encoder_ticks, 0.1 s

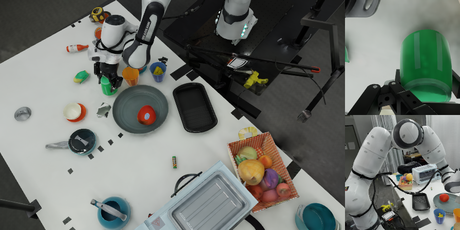R joints -13 39 -5 -112 31 171 -52, 640 -243 66, 34 -8 -94, -9 99 -12, 65. Camera 968 416 1081, -35 -29 -89, -63 77 0
1899,2490,1988,770,2399,3997,1457,65

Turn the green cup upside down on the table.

1877,2511,2004,803,2410,3998,1454,26
